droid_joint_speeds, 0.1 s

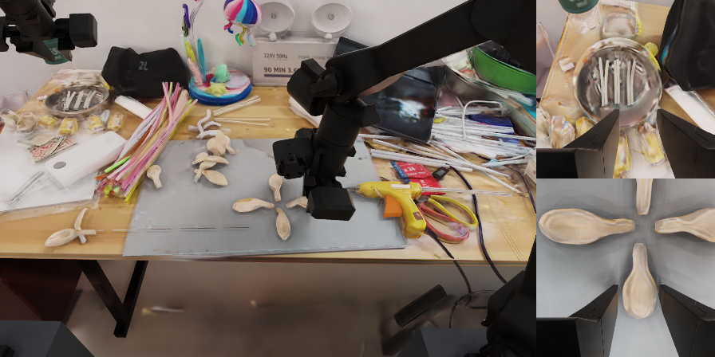R joints 32 107 68 -45 -9 -63, 280 -106 19, -1 18 -98, 100 10 1, 32. L joints 8 127 120 -53 -1 -2, 544 395 145, 49 9 -87, 19 -98 0, 28. Camera -122 -27 456, 72 -1 -69, 1 -100 2

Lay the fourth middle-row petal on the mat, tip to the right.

[0.00, -0.14, 0.19, -0.32, 0.01, 0.06, 0.62, 0.00, 0.00, 0.00, 0.00, 0.00, 0.00, 0.67]
